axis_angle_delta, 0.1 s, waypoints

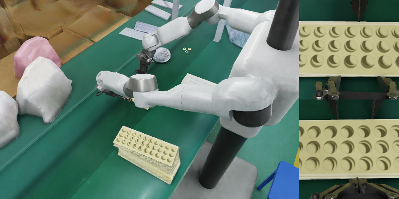R 602 -95 9, 3 38 -92, 100 -7 0, 0. L 610 19 9, -3 -48 -88, -100 7 0, 63. Camera 32 686 1031, 34 -55 -76, -85 -53 0

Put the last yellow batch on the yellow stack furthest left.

right position: -0.2 1.7 0.7; rotation: 0.93 -0.07 0.36 2.1
left position: -0.5 -1.6 0.5; rotation: -0.70 0.52 0.48 0.7; gripper: 6.3
